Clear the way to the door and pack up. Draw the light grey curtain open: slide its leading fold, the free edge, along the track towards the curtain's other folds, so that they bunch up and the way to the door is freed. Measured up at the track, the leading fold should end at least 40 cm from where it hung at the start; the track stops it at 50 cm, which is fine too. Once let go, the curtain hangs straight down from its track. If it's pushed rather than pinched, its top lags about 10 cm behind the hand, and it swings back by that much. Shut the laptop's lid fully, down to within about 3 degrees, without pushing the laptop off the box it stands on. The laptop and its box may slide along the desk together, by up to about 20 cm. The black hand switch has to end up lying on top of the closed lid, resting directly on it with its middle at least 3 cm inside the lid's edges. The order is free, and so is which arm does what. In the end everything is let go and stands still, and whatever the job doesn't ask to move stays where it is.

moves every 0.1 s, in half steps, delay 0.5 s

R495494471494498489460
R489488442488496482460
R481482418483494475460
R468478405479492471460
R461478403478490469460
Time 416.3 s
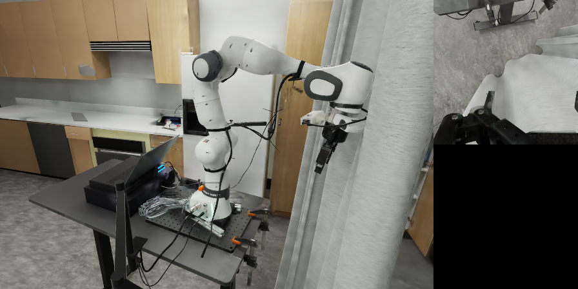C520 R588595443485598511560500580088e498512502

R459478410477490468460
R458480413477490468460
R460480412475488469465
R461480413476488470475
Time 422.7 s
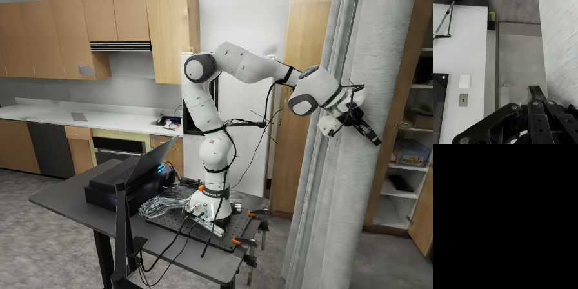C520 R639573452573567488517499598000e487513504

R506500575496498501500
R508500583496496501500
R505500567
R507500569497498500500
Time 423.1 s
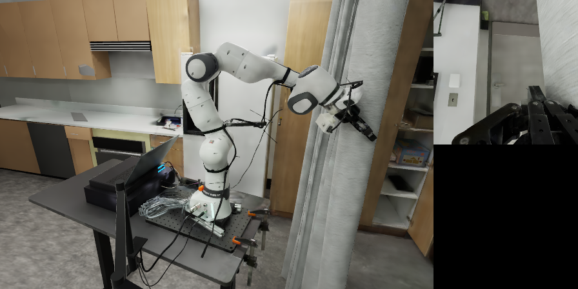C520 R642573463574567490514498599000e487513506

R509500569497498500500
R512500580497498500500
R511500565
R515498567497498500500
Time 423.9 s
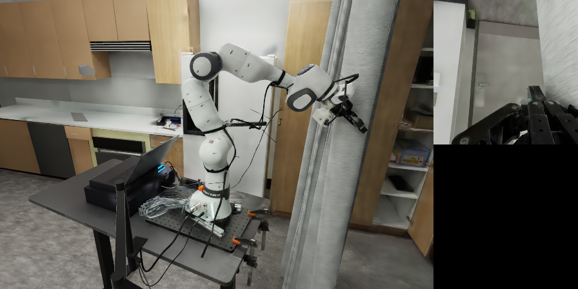C520 R647574487574567494509498600000e488513510

R532496569497496500500
R532496562
R532498566
R532498569499498498500
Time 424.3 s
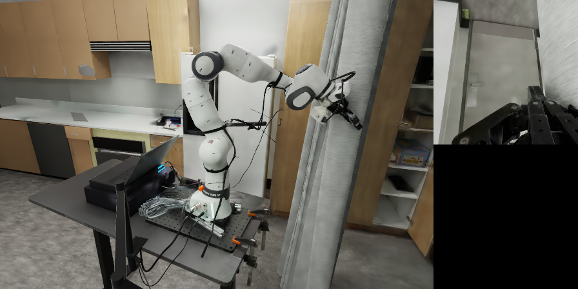C520 R649574499574567496506499600000e489514513

R507488543498498501500
R481478521498496504500
R454466491498496507500
R429458469497496510500
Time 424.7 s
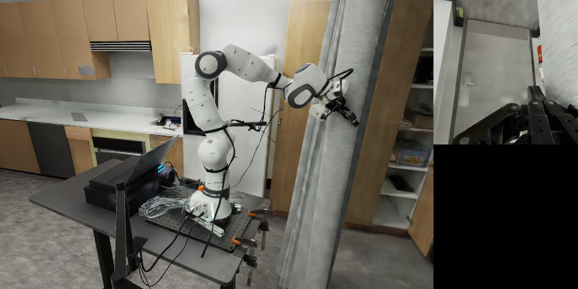C520 R651574509574567498504499600000e491514515

R414452456497496510500
R422462463499496508500
R414468463499494508500
R410474464499494508500
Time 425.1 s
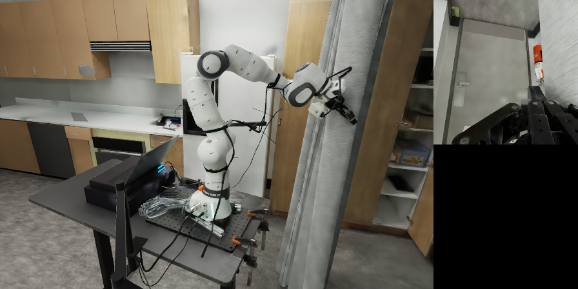C520 R652573516574568499503499600000e491514516

R404474464499492508500
R417478469499494506500
R422480473499494506500
R428486478499494506500
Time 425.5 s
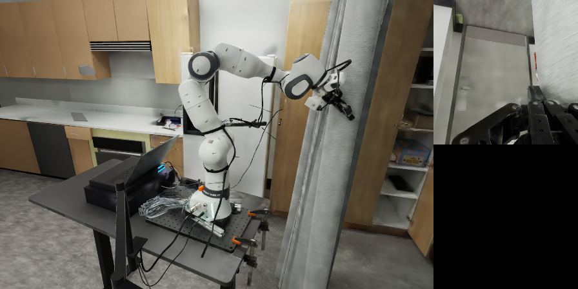C520 R645567510571571498503500600000e483515515

R437488482499492506500
R445490482501492504500
R450492486501494504500
R458496490501494504500
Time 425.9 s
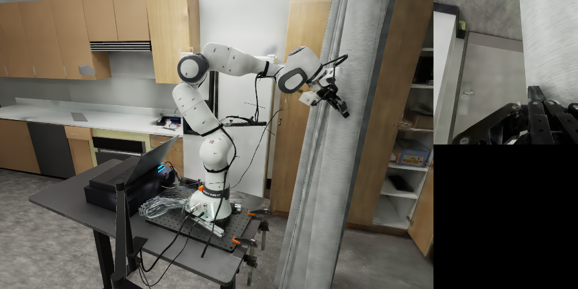C520 R635562504568573499502500600000e474518515

R463498492500494503500
R465498492500494503500
R465498492500494503500
R465498492500494503500
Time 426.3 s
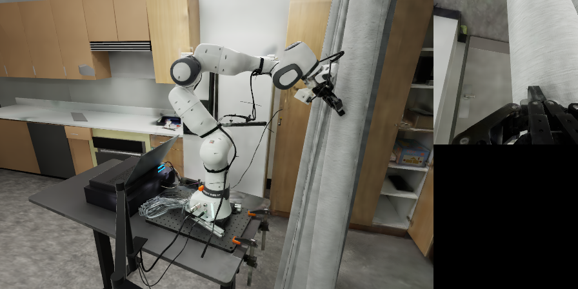C520 R628560500566575499501500600000e468520515

R471498495
R475500497
R480502501
R481504502
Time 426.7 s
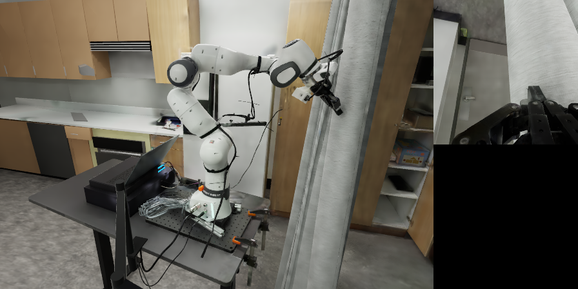C520 R625559499565576500500500600000e466521515

R483504501
R483504501
R484502500
R488502502
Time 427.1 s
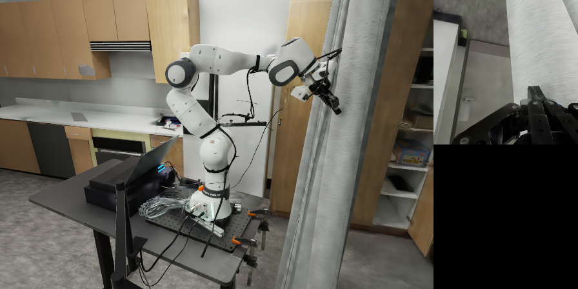C520 R624558498564576500500500600000e464522515

R494500502
hold
hold
hold
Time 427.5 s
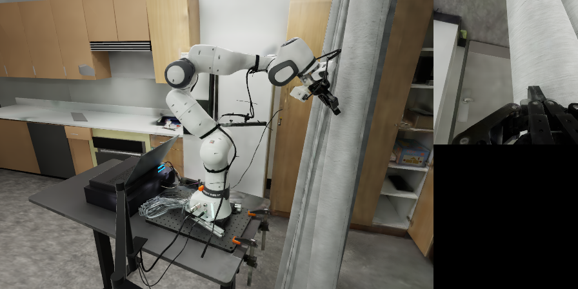C520 R622558498564577501499500600000e464522515

hold
hold
hold
hold
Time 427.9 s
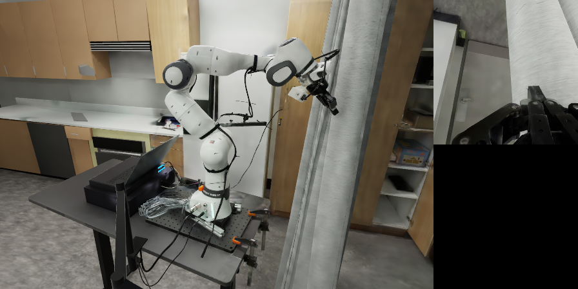C520 R621558498564577501497500600000e462523515

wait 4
R484486518497492505500
R463472537495486509500
R446456554491478515500
R449454548492482512500
R444450545490480513500
R441452545488480514500
R435450547487478516500
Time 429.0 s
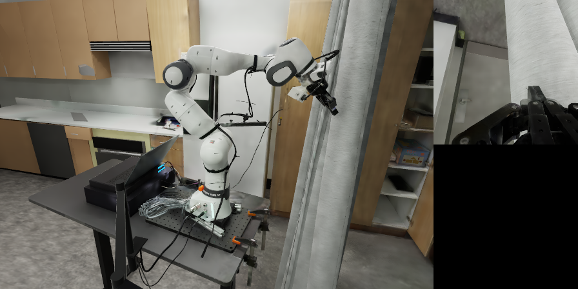C520 R620559499563578502496500600000e462523515

R448456534487482513500
R447454532486482514500
R444454532484482515500
R439450539483480517500
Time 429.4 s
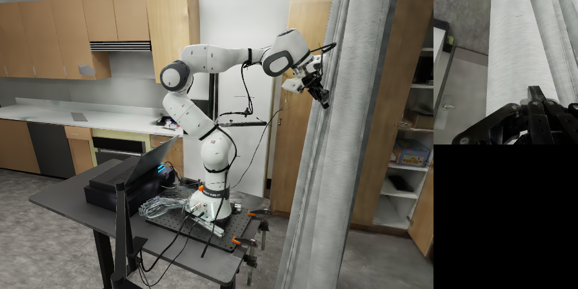C520 R613553508557582508485501599000e459525515

R451456529484484512500
R451456532484484512500
R448456534484482515500
R443452541483480517500
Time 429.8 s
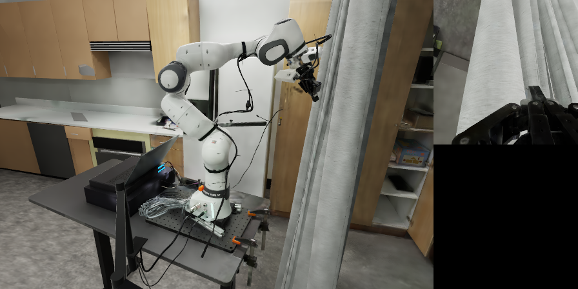C520 R605548516550586511473503596000e456526513

R458458531484484512500
R459456532483484514500
R458456534483482517500
R453452540481480518500
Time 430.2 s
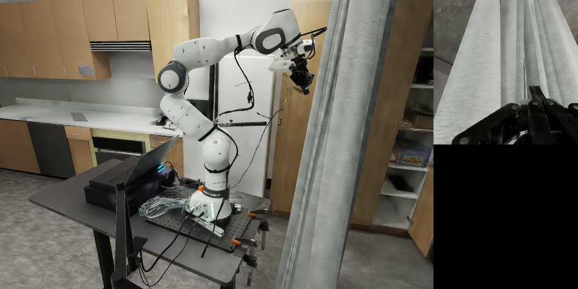C520 R596542523542590513462504593000e456526511

R467458529483484514500
R464456529483484514500
R460454530483482514500
R452450536480480516500
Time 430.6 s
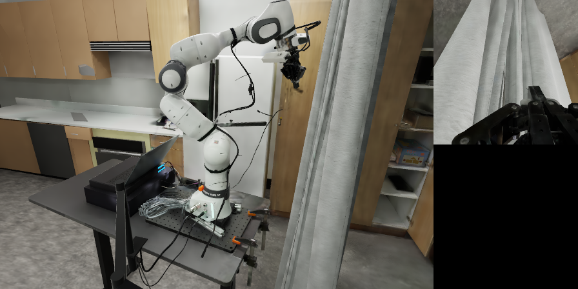C520 R587536531534593514452504587000e456525509

R468458523483486511500
R465458523480486511500
R459456522479484512500
R452454526477480513500
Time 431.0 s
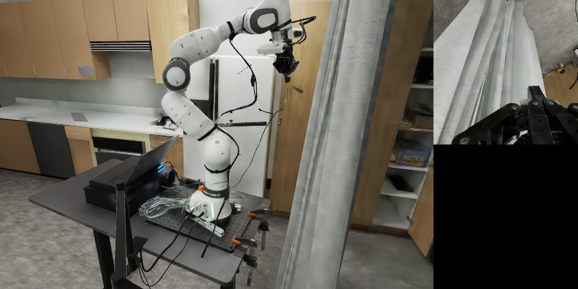C520 R579531538525596514442503581000e460523508

R444450529476478512500
R443448528474476513500
R446452522475478510500
R445452518475476510500
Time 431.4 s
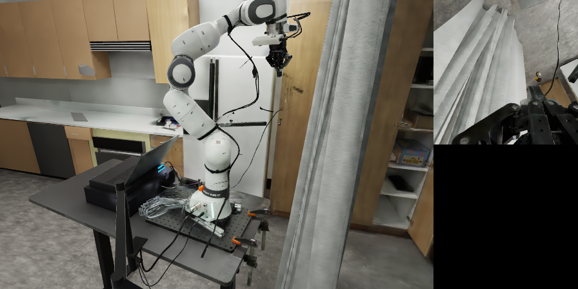C520 R570526545516598512433503574000e464521507

R444452517473474508500
R450456512475478507500
R446456510472476507500
R441456506471476505500
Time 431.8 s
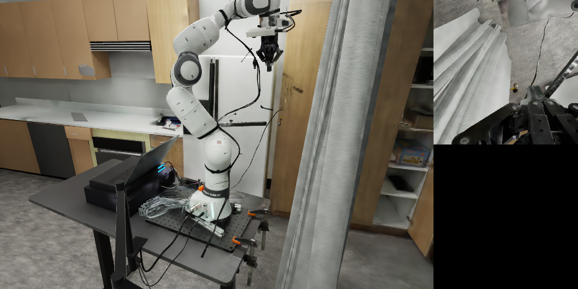C520 R559520551507600505423502563000e468519506

R451460503474478503500
R446462500473476501500
R441462496470474501500
R449466494474478500500
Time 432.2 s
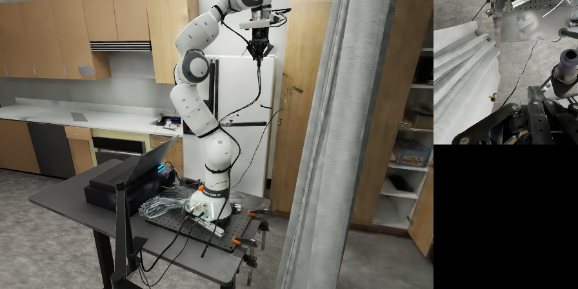C520 R548515555501600497414502550000e474517507

R445466492473476498500
R441464491473474498500
R451468490476478499500
R445468492475476497500
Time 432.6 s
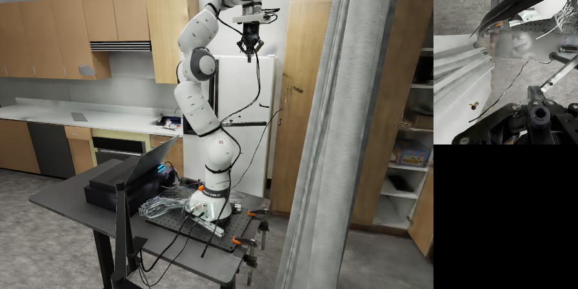C520 R536511557498599485407503536000e478515508

R440468492475474497500
R453472492478478497500
R447474491479476496500
R441476491479472496500
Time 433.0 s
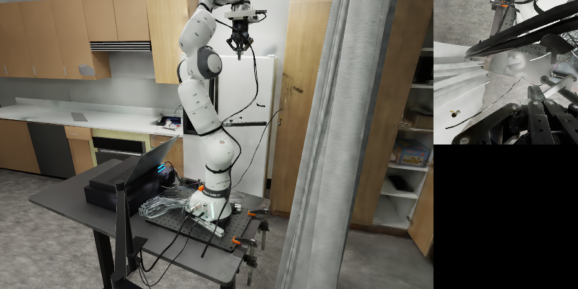C520 R524508557498596472402504521000e481515510

R454478491481478495500
R448482490482474494500
R443486489481472492500
R457488491487478493500
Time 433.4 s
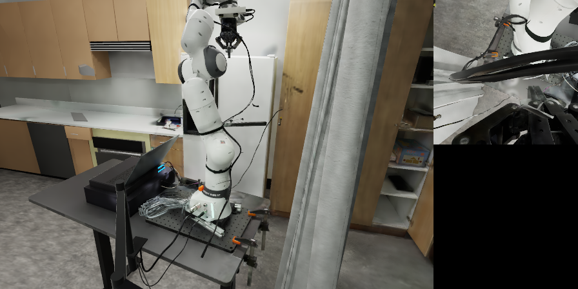C520 R513506557501592460400504505000e484514513

R448492490485474491500
R442496488485472491500
R456496489488478492500
R449502487488474489500
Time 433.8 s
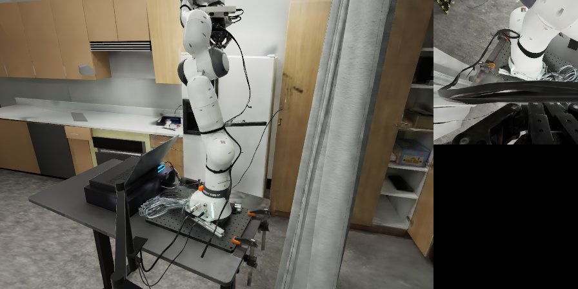C520 R502504556508587451401502488000e485515516

R442506485489470486500
R453506486492476486500
R445514485489474483500
R439522485488472482500
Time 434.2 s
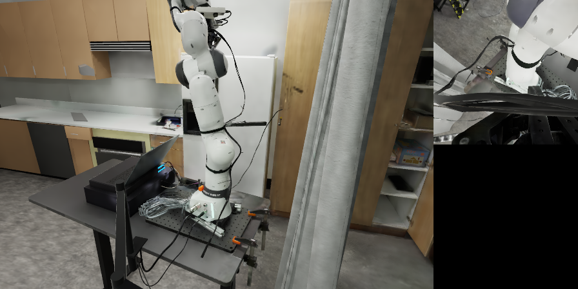C520 R491505555517582445404500471000e483515518

R453522489489476483500
R446528490491472482500
R443532492492468481500e452512456
R455528498495474481500e457512463
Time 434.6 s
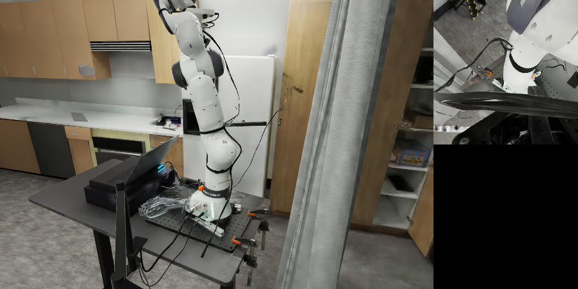C520 R482506553527579445411499455000e479516516

R448534498497472480500
R442538498498468481500
R454532501499474483500
R452540500502474486500
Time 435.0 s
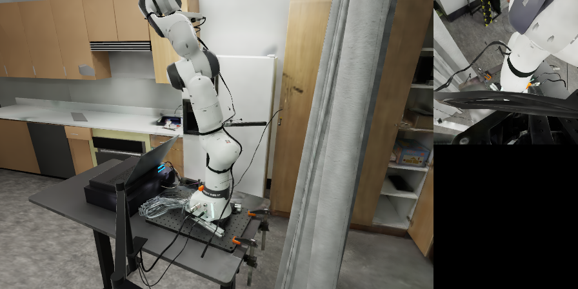C520 R472509550539574445420498440000e475517512

R450548504504472489500
R462540507507480492500
R458552508509482498500
R456564509511482504500
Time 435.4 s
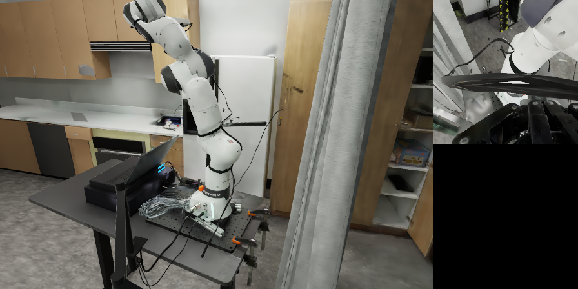C520 R462514547551570450432497427000e470518506

R468554511511490504500
R470564511515494509500
R469576512518496513500
R477568513520500512500
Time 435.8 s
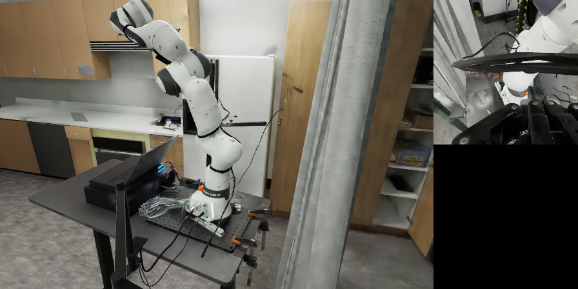C520 R454519546560568458444497417000e468519501

R480576513522504515500
R481586515525506521500
R486582514525508521500
R488588514527510524500
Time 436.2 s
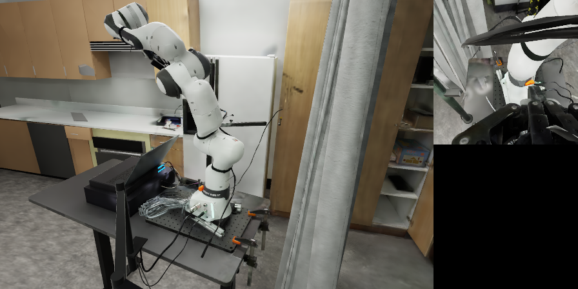C520 R448527547559573465454495411000e468519495

R491588515527512524500
R494586515527512524500
R503564510524512514500
R507558509522510511500
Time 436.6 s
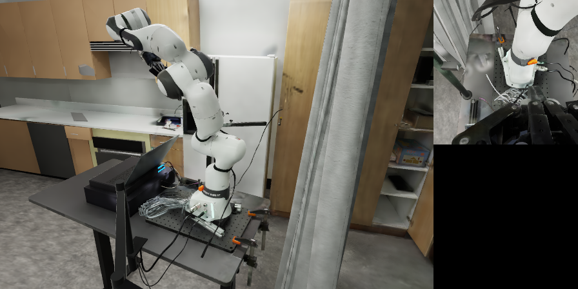C520 R443537548551581471459494409000e471519487

R506550511522508511500
R504548512519508511500
R506542511517506512500
R507536509515506509500
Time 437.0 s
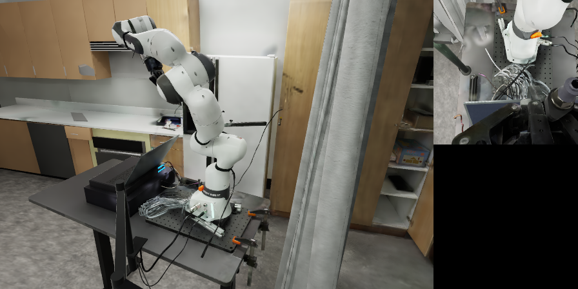C520 R440548550537590477459494409000e472521476

R507532509515506509500
R507530509515506506500
R507528509515506506500
R507528509515504506500
